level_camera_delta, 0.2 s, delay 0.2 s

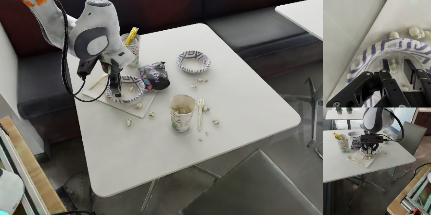R -167 614 617, 0 100 0, -9 0 100, 29. Camera 637, 0 75 66, 100 0 0

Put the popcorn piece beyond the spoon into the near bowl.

R502497499500499500499
